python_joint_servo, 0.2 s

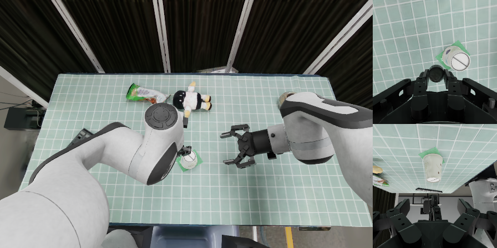R joints -7 3 3 -146 63 108 -13, 378 -85 172, -15 86 -49, -99 -17 0, 85. L joints -10 -15 -16 -160 -7 146 -63, 348 92 146, 2 -1 -100, -2 -100 1, 27. Camera 167 24 852, 39 4 -92, 12 -99 0
right.servo_j([-0.130, 0.061, 0.060, -2.553, 1.100, 1.894, -0.235])
right.gripper.move(0.085)
left.servo_j([-0.168, -0.265, -0.285, -2.786, -0.127, 2.554, -1.098])
left.gripper.move(0.027)

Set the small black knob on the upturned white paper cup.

right.servo_j([-0.129, 0.068, 0.060, -2.549, 1.102, 1.898, -0.238])
left.servo_j([-0.177, -0.183, -0.325, -2.715, -0.105, 2.540, -1.137])
left.gripper.move(0.018)
